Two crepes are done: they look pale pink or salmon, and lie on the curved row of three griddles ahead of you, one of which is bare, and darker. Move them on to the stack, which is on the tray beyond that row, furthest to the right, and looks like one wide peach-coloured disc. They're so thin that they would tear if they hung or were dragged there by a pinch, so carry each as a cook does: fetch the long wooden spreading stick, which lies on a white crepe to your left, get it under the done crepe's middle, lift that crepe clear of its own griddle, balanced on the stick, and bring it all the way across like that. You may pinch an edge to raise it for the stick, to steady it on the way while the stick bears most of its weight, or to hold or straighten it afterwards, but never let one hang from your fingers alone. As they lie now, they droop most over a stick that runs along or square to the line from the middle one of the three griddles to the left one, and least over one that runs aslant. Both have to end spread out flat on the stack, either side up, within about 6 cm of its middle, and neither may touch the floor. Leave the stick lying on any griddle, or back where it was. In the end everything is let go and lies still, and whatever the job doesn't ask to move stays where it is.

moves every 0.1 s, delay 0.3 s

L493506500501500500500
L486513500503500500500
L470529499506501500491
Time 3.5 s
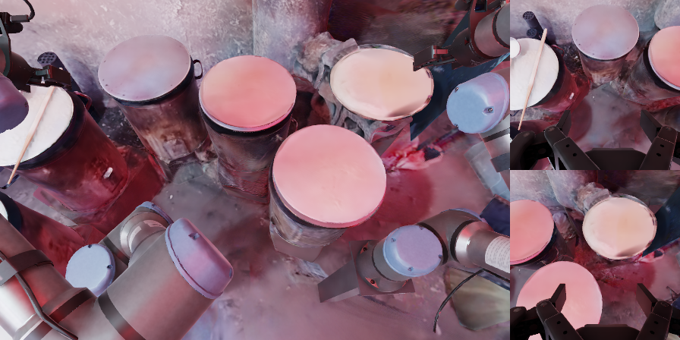C562 R605631385497587550600500505087 L381633374497587550600499506088

L458540499509502500491
L448549498511502501483
L446550499511502501491
L445551498511502501484
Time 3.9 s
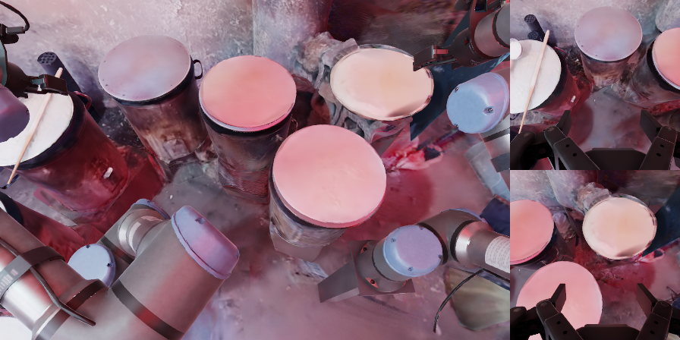C562 R605631385497587550600500505087 L372642374498583555600499505080

L445552499511502500492
L445552498512502500485
L445552498511502500492
L445552498511502500485
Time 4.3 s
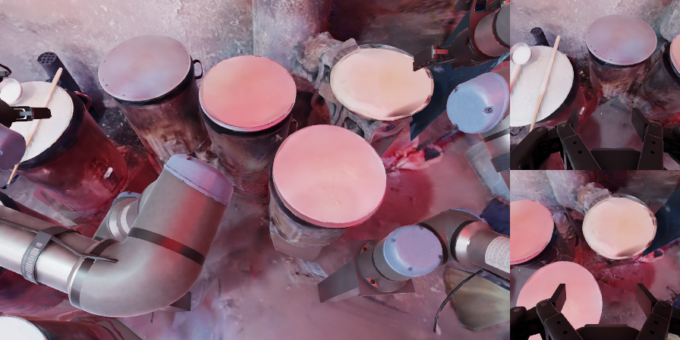C562 R605631385497587550600500505087 L350663374499573568600499502063

L445553499511502500491
L445553499512502500484
L445552498512502501491
L447551498511502501485
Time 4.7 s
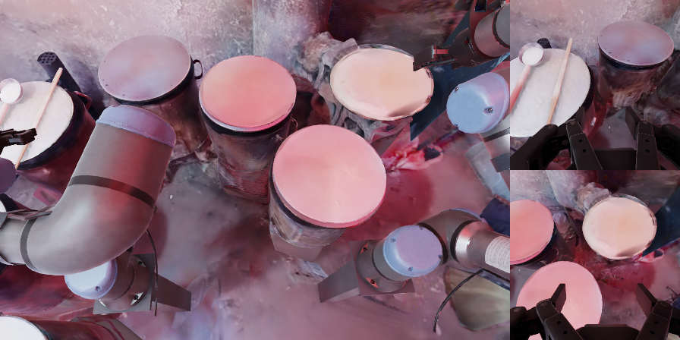C562 R605631385497587550600500505087 L332680374501564577600499499049

L448550498511501500492
L455543498509501500488
L462536498508501500494
L475523499505501501494
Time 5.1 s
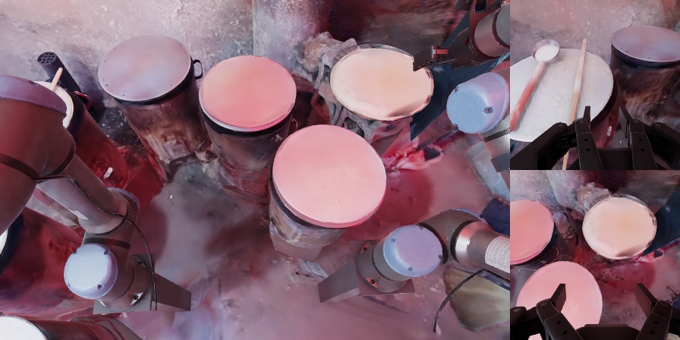C562 R605631385497587550600500505087 L312699374503552585600500497034

L483515500503501500500
L493506500
L496503500
hold
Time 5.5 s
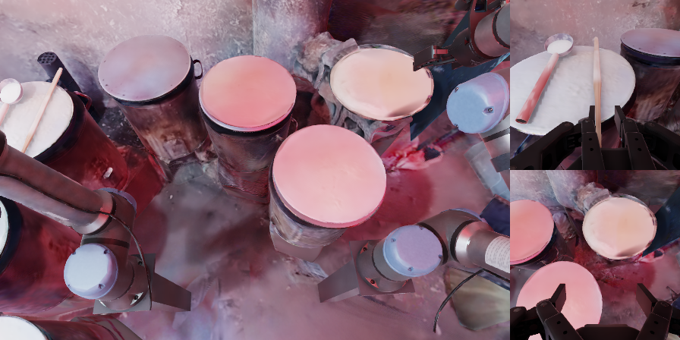C562 R605631385497587550600500505087 L301710374504545589600500496027

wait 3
L500506501
L500513502
L500524504501499500500
L501531505
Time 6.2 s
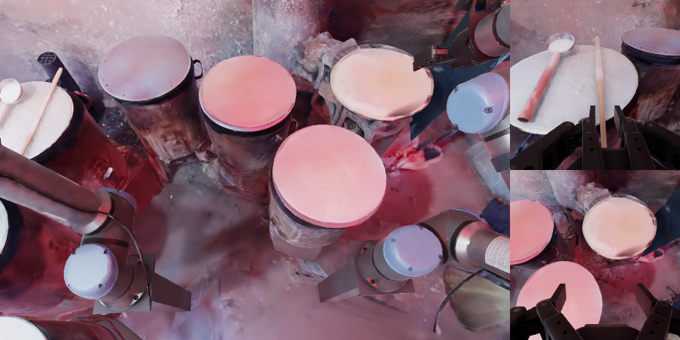C562 R605631385497587550600500505087 L300711374504545589600500495027

L501532504
L502529502
L501520500500500500474
L501513500500500500474
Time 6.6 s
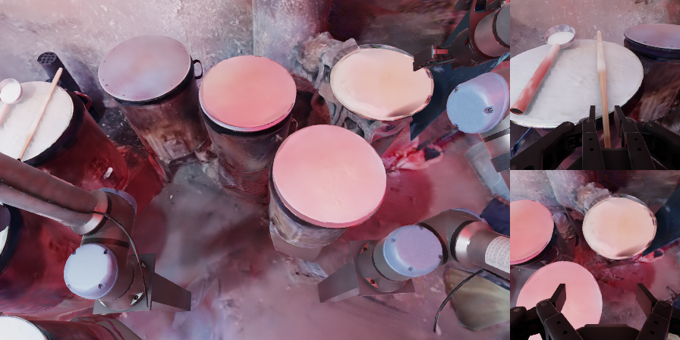C562 R605631385497587550600500505087 L300721375503544590600500496027

L501505500500500500474
L501502500500500499490
L501501500500500499493
L501501500500500500493
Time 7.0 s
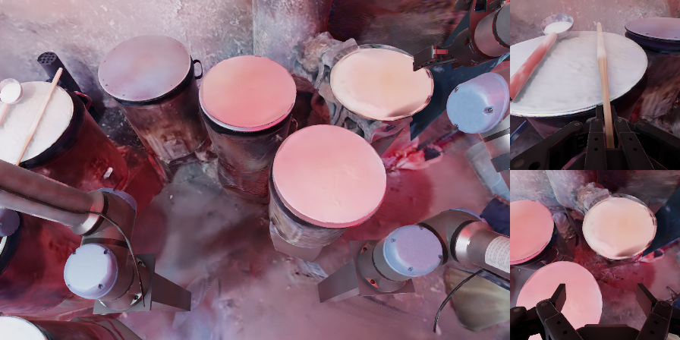C562 R605631385497587550600500505087 L300726375503544590600500496007

L500500500500500500493
hold
hold
R496503501499501500500 L500497500
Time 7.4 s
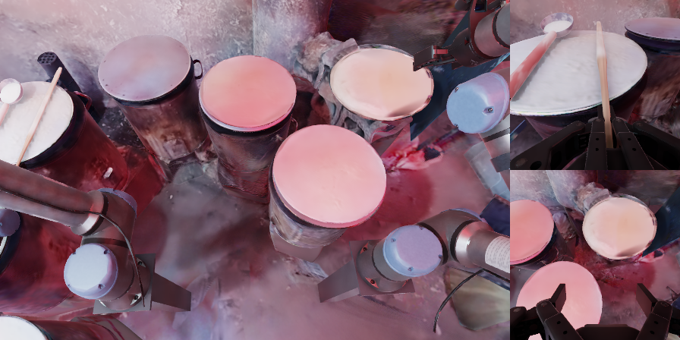C562 R605631385497587550600500505087 L300726375503544590600500496007

R492506503499503501500 L500494500
R482514507497506501500 L501485501
R475520510496508502500 L502478501
R469524511495510502492 L510472505500502500493
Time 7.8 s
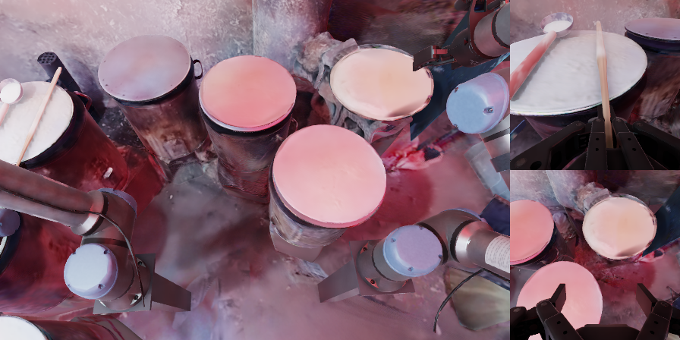C562 R604631386498587549600501504087 L300725375503544590600500496007

R469525511495511503492 L517472509499503500493
R468525512495511502490 L533479518499506501493
R468526512494510502500 L544486523499507501493
R468525512495510502494 L558494529500510500493
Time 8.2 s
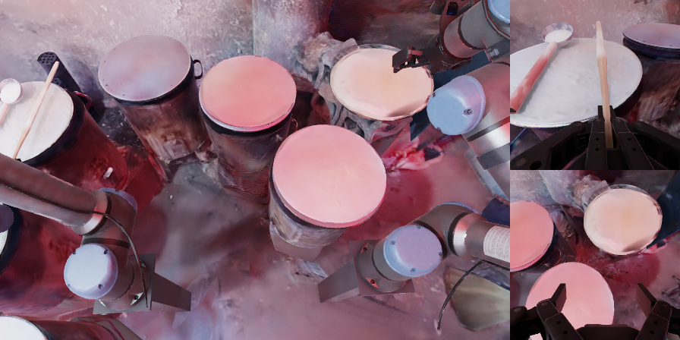C562 R594639390501589545600504491079 L303717377505545589600500494007

R468525511494511503500 L563497532500510500493
R468524512495511503493 L569500532500511500493
R467525512495511502500 L571500530499511500493
R467524512495510502493 L572501526499512500493
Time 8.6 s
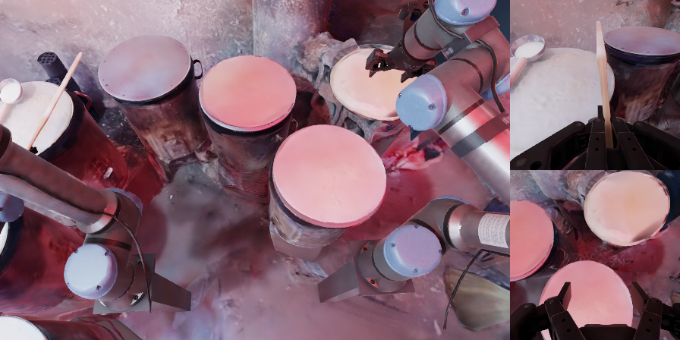C562 R583648394503592538597506478073 L322713386515545588599500484007

R467524512495511502500 L573501524499512500493
R467524512495511503494 L574501520500513501493
R467524512495511503500 L575501518500513501493
R467524512495510503493 L576502513499513501493
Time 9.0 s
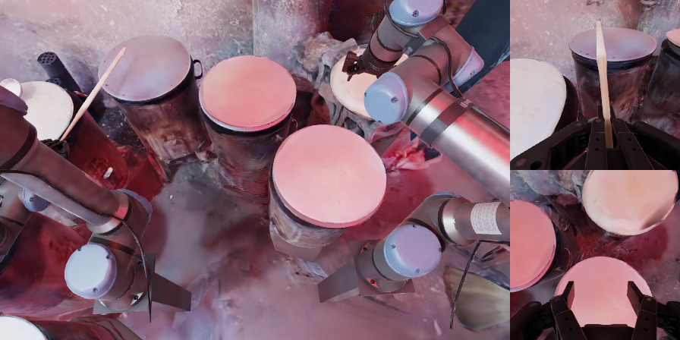C562 R571657398505595531593507464066 L348713396527546585595500469007

R467523512495510503500 L577502510499512500493
R467524512495511503493 L577501506499512500493
R467524512495511503500 L577501503499512500493
R467524512495511502494 L577501499499512500493
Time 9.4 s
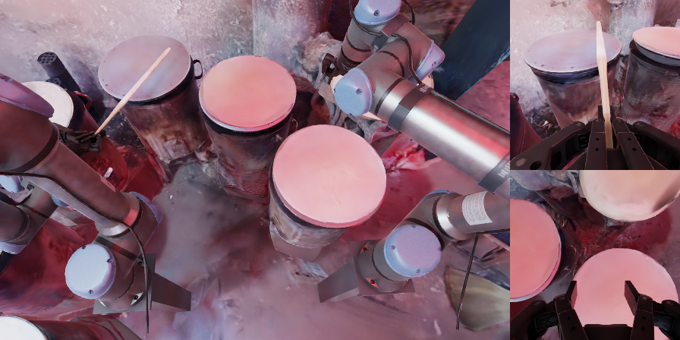C562 R559666403506597525587507451059 L376714401540547579589501454007

R467524511495510502500 L576501495499512500493
R467524511495511502494 L576502491500513500493
R466524511495511503500 L576502487499513500493
R466524512495511503493 L575502484499512500493
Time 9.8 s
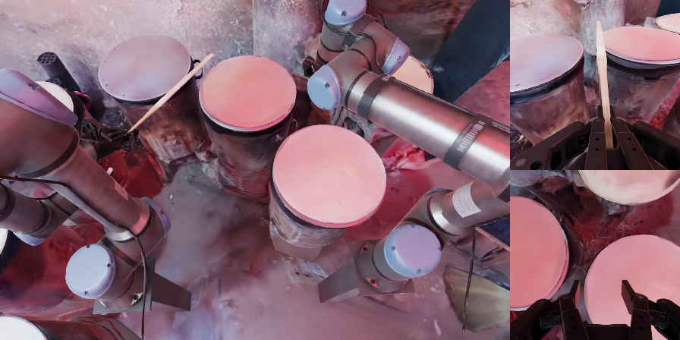C562 R548675407506598517579506439053 L405714400551548571581501441007

R467524512495510503500 L575502481499512500493
R467525512495510503493 L574502478499512500493
R467524512495511503500 L573502474499512500493
R467525511495511502494 L570502472499511500493
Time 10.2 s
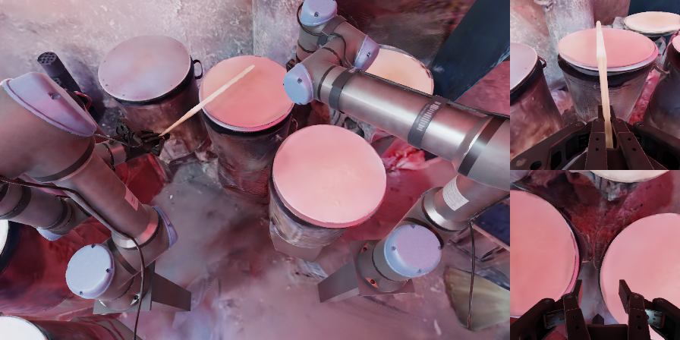C562 R534685412504599510568505427045 L436715394563548560569501427007

R468525511495510502500 L568503470499511500493
R471528510495509502494 L560504473499510500493
R475530509496508502500 L552506476499508500493
R483535506497506501500 L535508484500505500493
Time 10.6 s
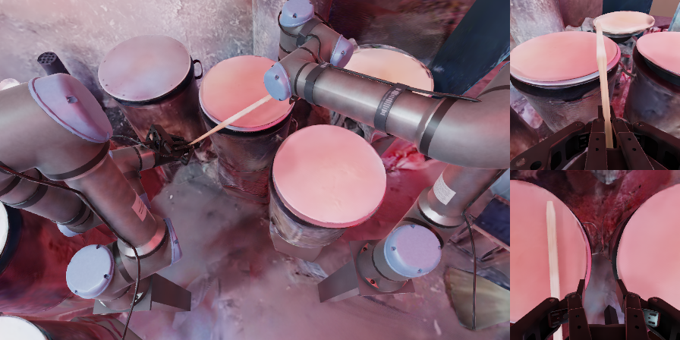C562 R524693416502600504559502419039 L458715384570549552559500419007

R489539504499503501500 L523510489500504500493
R495542502 L510510496
R497543501 L505508498
R499537500 L501505500
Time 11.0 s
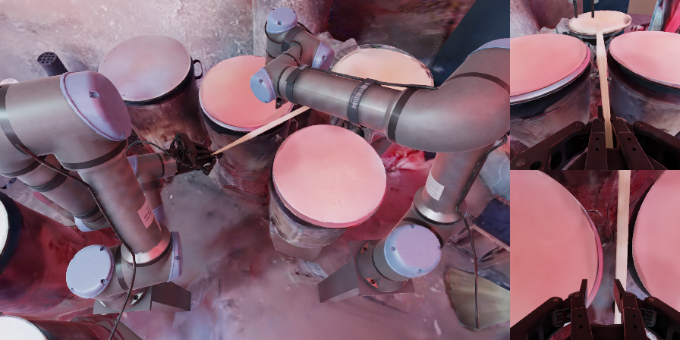C562 R517707419500600500552500415036 L473718377574549545552500415007

R499532499 L501503499
R500522499
R500516499
R500507499
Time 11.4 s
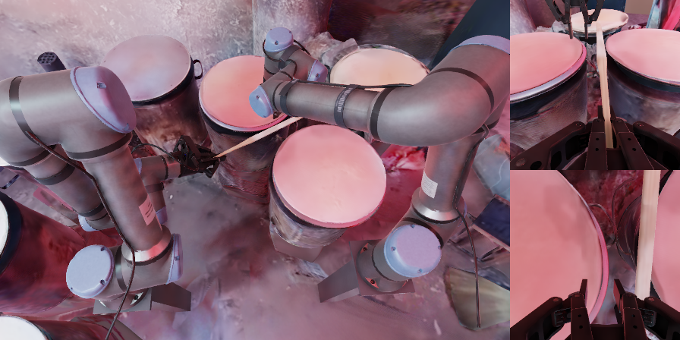C562 R516718419500600500552500415036 L474720377575549545551500414007

R500504500
hold
hold
hold
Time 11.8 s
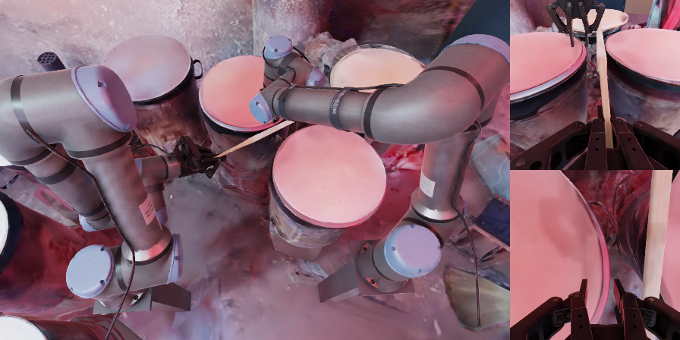C562 R516722419500600500552500415036 L474720377575549545551500414007

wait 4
R502503501
R506507502499501500500
R506509502
R504509501
R501507500
R501506499
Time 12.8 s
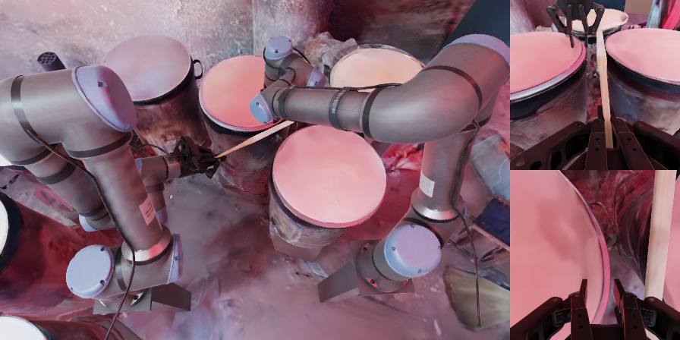C562 R518724420500600499551500414036 L474720377575549545551500414007

R501504499
R501502499
hold
hold
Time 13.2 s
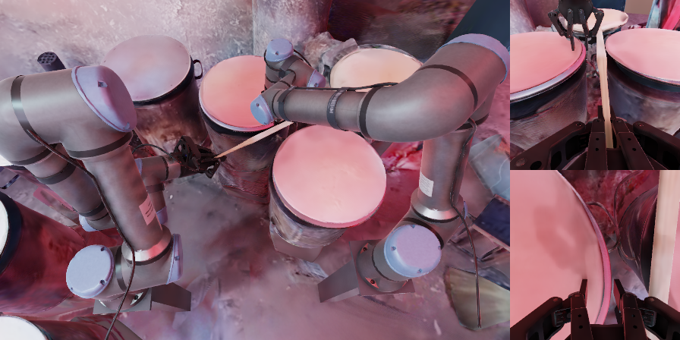C562 R517726420500600499551500414036 L474720377575549545551500414007

R500501501500500500492
R499501502500500500492
R499501502500500500476
R500502501500500500483
R501502500500500500473
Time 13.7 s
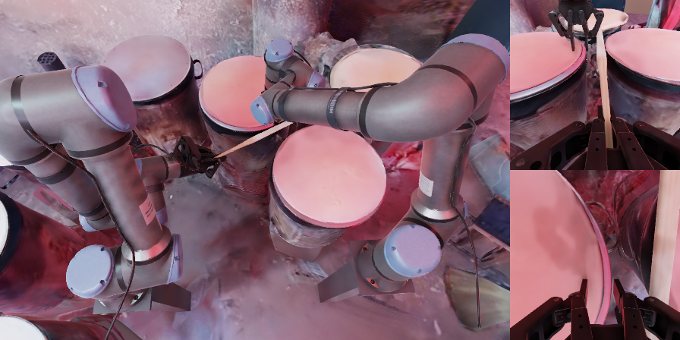C562 R517726420499600500551500414028 L474720377575549545551500414007

R501501500500500500488
R501501500500500500489
R501499500500500500489
R500499500500500500489
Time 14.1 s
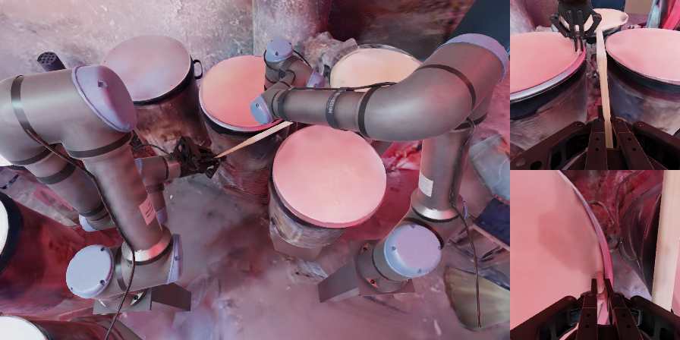C562 R517726420499600499551500414011 L474720377575549545551500414007

hold
hold
R500493500
R500488501
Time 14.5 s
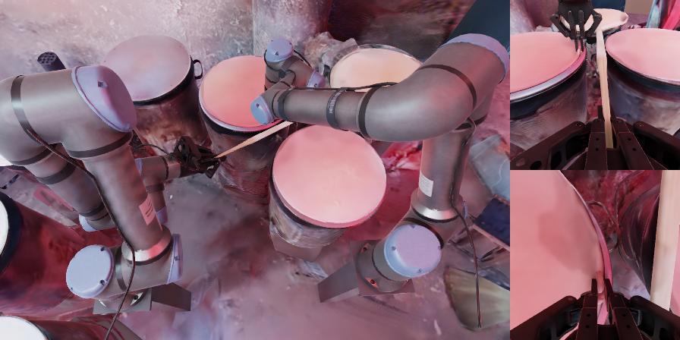C562 R517726420499600499551500414011 L474720377575549545551500414007

R499473502 L500500501
R498463503 L500500502
R498456504 L499500508
R498458505 L497500513500499500493
R498469505 L486501530
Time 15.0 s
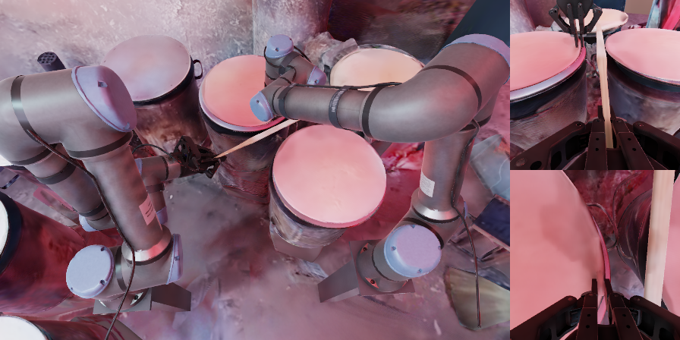C562 R517719420500600499551499414010 L474720377575549545551500414007

R498479503 L476502543
R499491502 L466501557
R500494501 L463501559
R500497501 L463500559
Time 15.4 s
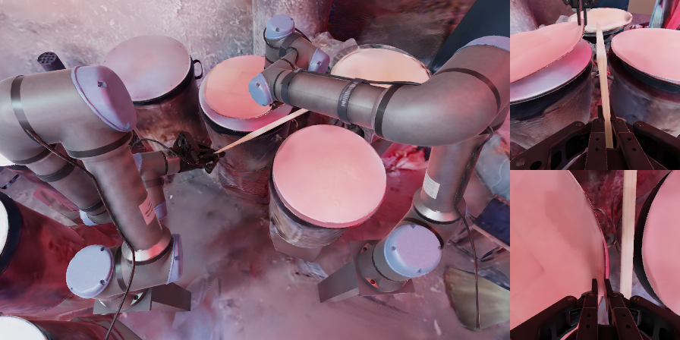C562 R517708421500600499551499414010 L470721386574550545552499415007

R500497501 L464500556
R500497501 L466500554
R500497501 L466500553
R500498501 L470500547
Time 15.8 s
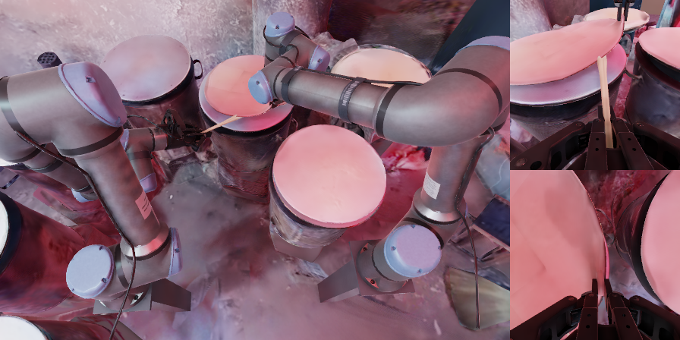C562 R517707421500600499551499414009 L456722410574549545552500415007

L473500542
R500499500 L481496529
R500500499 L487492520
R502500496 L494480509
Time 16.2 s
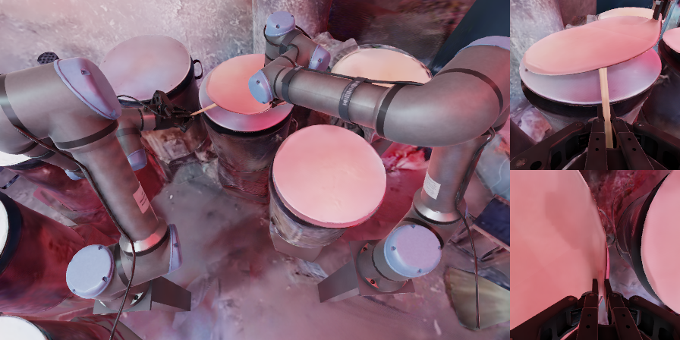C562 R517707422499600499551500414009 L446722427574549545552500415007

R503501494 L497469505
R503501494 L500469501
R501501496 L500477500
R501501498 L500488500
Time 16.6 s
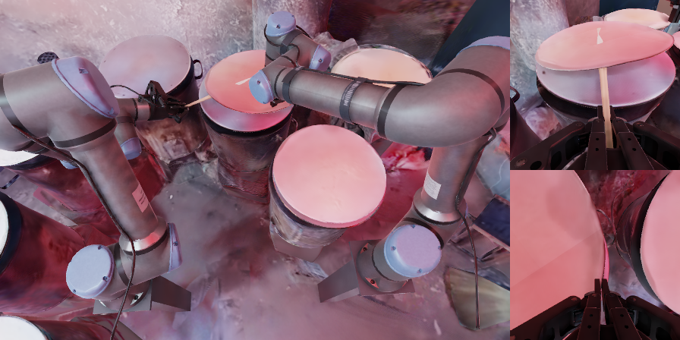C562 R517706421499600499551500414000 L444716430574550545552499415007

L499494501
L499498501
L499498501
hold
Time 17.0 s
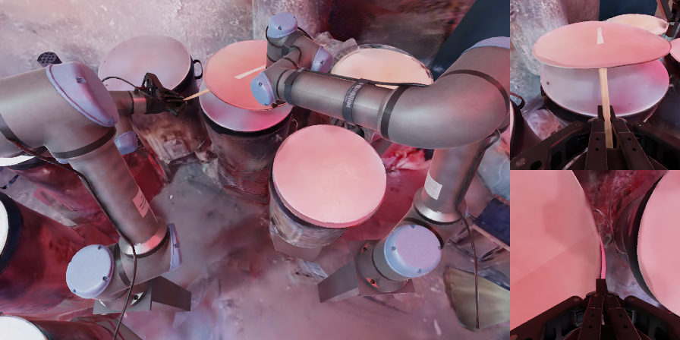C562 R518706420499600499551500414000 L444711430574549545552499415007

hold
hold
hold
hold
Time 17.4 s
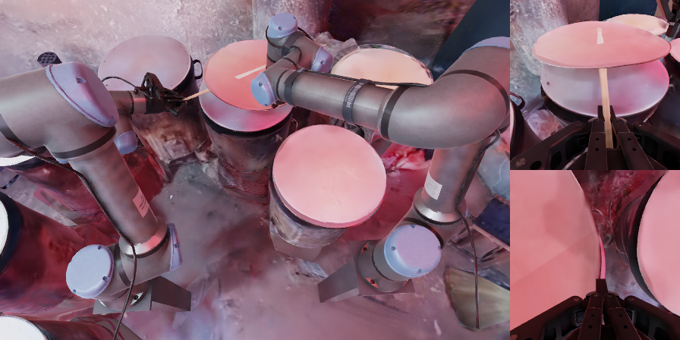C562 R518707420499600499551500414000 L444711430574549545552500415007

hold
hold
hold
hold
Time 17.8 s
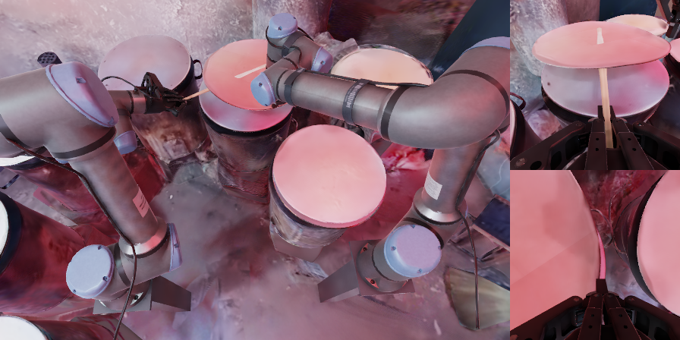C562 R518707420499600499551500414000 L443710430574549545552500415007

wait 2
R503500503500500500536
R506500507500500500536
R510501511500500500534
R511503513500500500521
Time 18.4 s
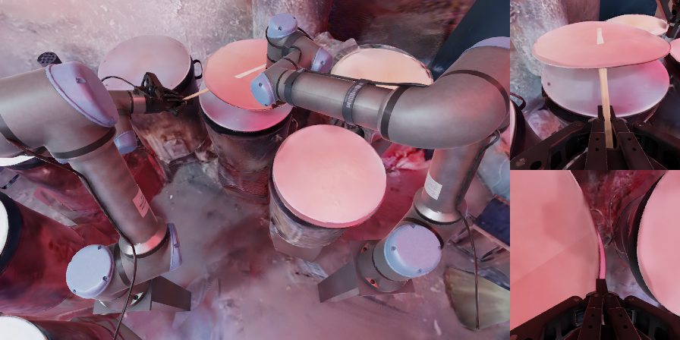C562 R518707420499600499552500414008 L443710431574549545552500415007

R508511509500500499509
R504518505
R501519501
R501516500
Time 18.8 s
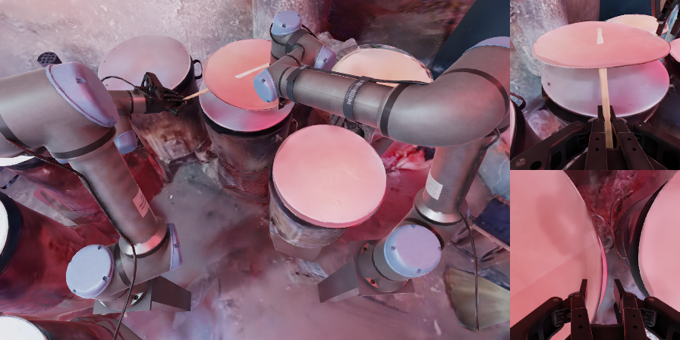C562 R521707424499600500552500414036 L443710431574549545552500415007

R500509500499500500483
R500507500499500500483
R500504500499500500466
R501502501500500500480
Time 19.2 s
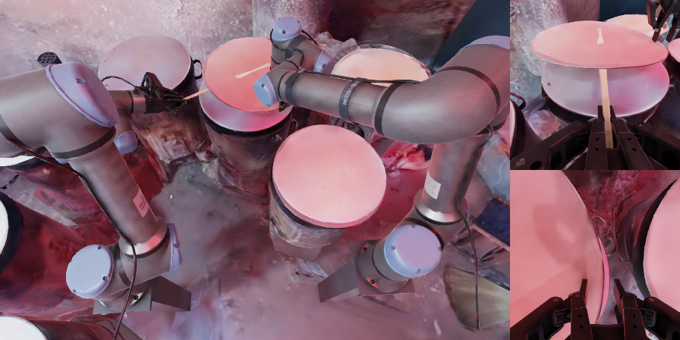C562 R522713424500600500552500414034 L443710431574549545552500415007

R501501500500500500482
R501501500500500500491
R501501500500500500491
R501501500500500500491
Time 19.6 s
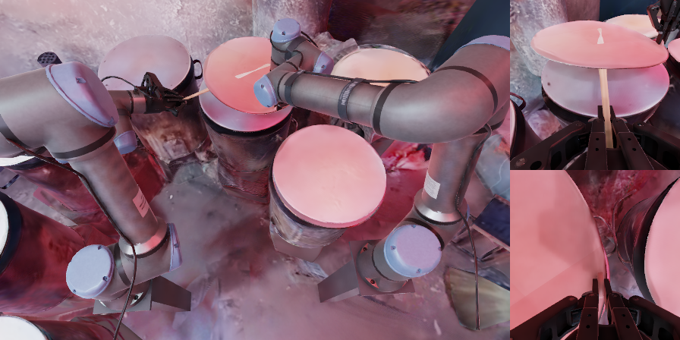C562 R521713424500600499552500414009 L443710431574549545552500415007

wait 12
R505498501 L506500501
R510497502 L511499501
R525493503 L526497502
R535490504 L535496503
R552486505 L552494505
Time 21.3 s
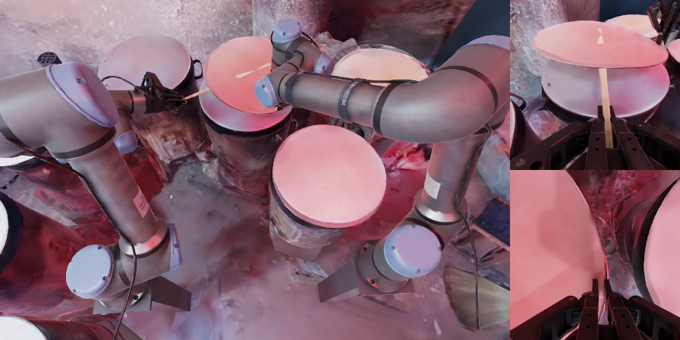C562 R523713424500600499552500414009 L445710431574549545552500415007

R560484506 L561493506
R569483506 L570493506
R570484506 L571494506
R572488506 L573496506
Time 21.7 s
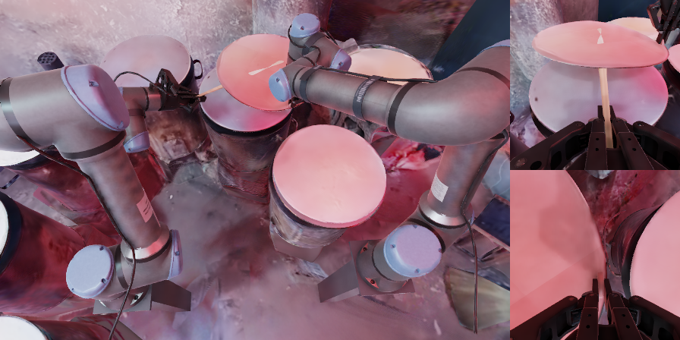C562 R540709426500600499552500414009 L462707432574549546552500415007

R573491505 L574498505
R574496504 L575501503499500501493
R575499503 L576503502
R575502502 L577505502
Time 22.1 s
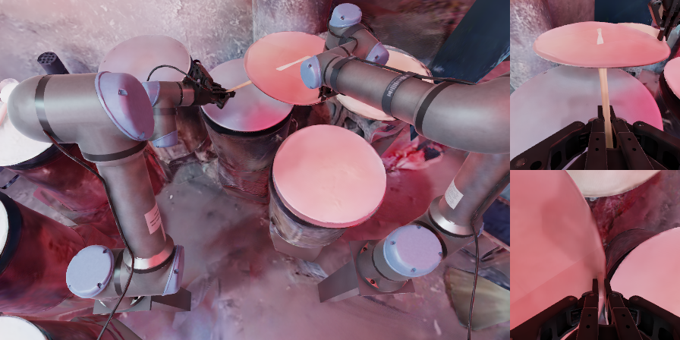C562 R567705427500600499552500414009 L488705434574549545552500415007

R576503502 L577506502
R575504502 L576507502
R575505502 L576507501
R571509502 L573510501
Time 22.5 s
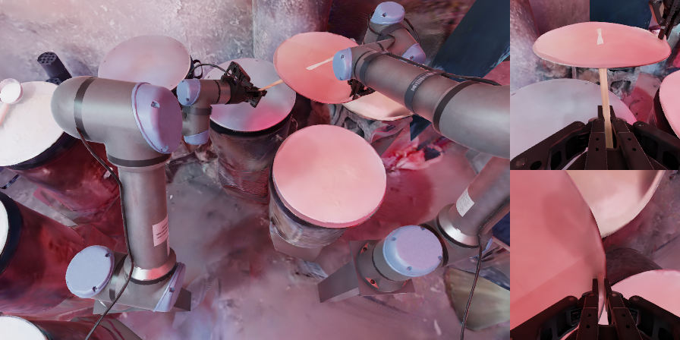C562 R595705428500600499552500414009 L517705435574550545552500415007

R569510503 L570512501
R563513504 L564516502
R560515504 L561518502
R552519504 L553522502
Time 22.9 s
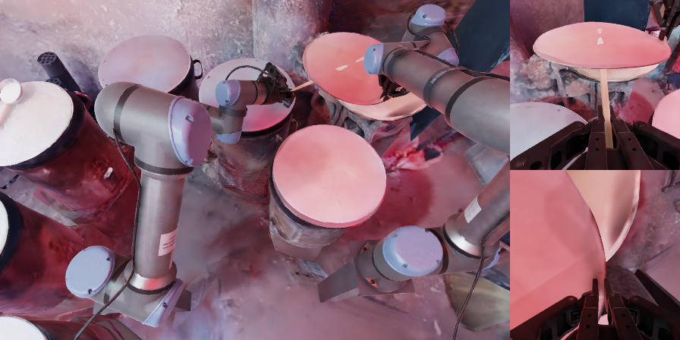C562 R622708428500600499552500414009 L544708435574550545552500415007

R549521504 L550524502
R539519504 L540523502
R533516503 L533520502
R520511502 L521514501
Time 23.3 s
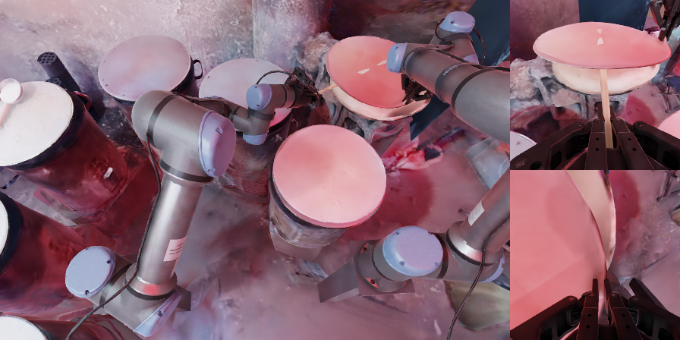C562 R644715429500600499552500414009 L566715436574550545552500415007

R514507502 L514510500
R505503502 L506506499
R502501502 L503505499
L501504499
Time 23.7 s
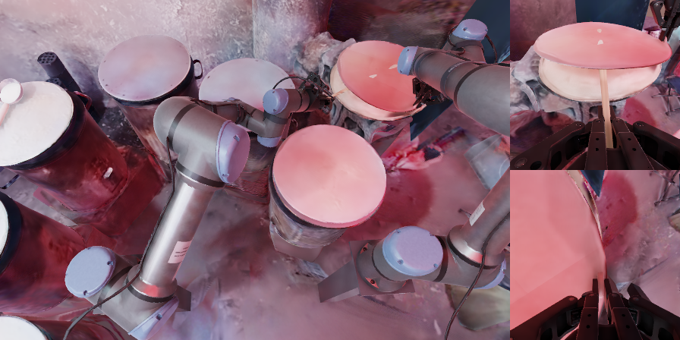C562 R652719429500600499552500415009 L574719436574550545552500415007

L501503499
L501503499
L501503499
L500502499
hold
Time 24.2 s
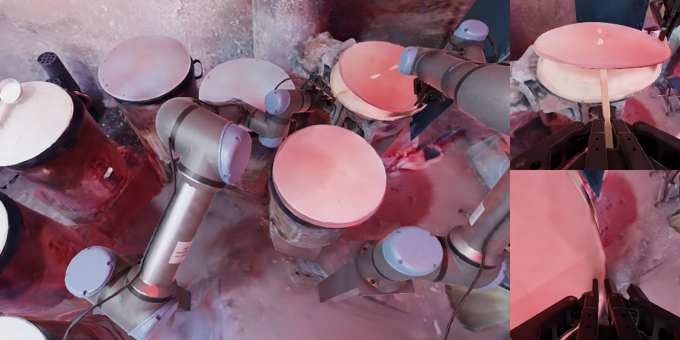C562 R652719429500600499552500414009 L574719436574550545552500415007

hold
hold
hold
hold
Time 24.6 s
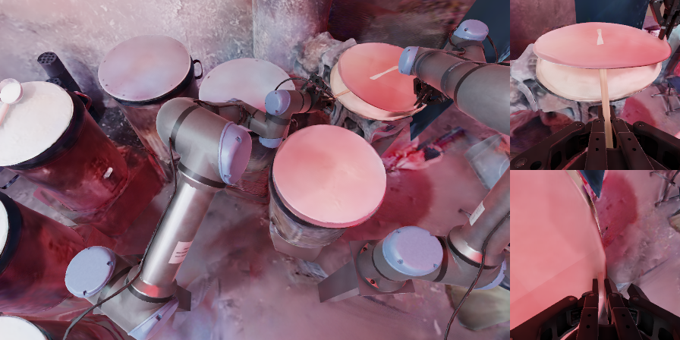C562 R652719429499600499552500414009 L574720436574550545552500415007

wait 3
L492500496499500501493
L485500491
L465499480
L452497472
L439497465
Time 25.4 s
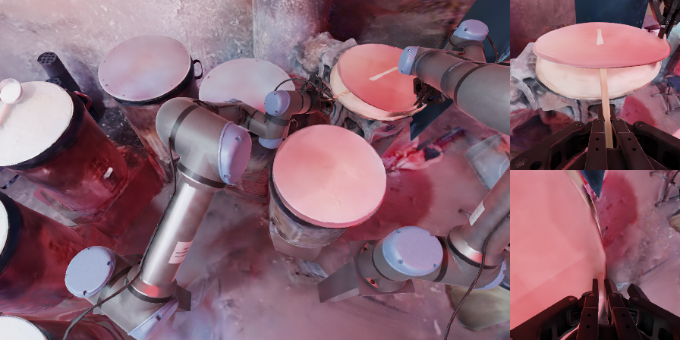C562 R652719429499600499552500414009 L572721434573552544552499415007

L438497464
R501500500 L437498463
R501501500 L438497463500500501493
R500503499 L437497462
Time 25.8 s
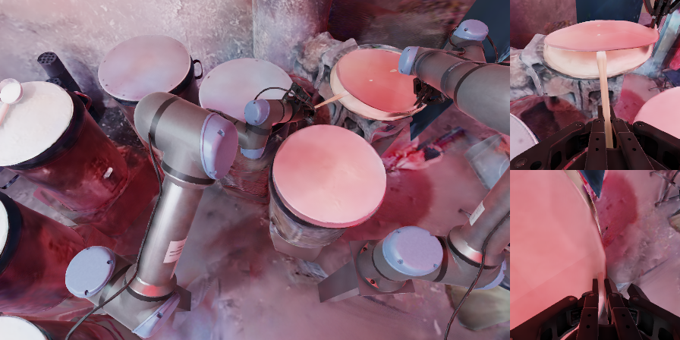C562 R652719429499600499552500414009 L552721423573552544552499415007

R500505499 L437496462499500501493
R500507499 L437497462499500501493
R500509500 L438496463499500502493
R500509499 L438496463
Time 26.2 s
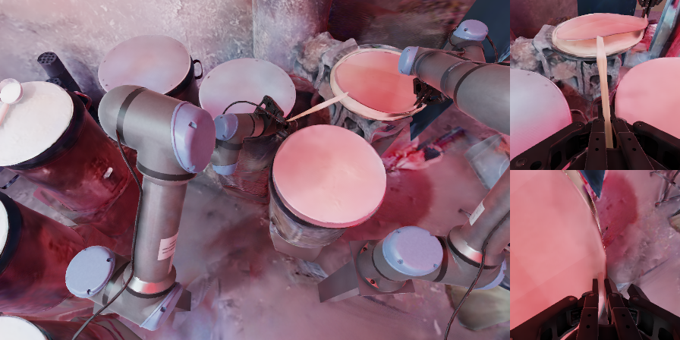C562 R652720429499600499552500415009 L528720409573553544552499415007

R500509499 L438496462500500502493
R500509499 L438497464
R501509500 L439497468499500501493
R500507499500500500527 L444499488501503499493
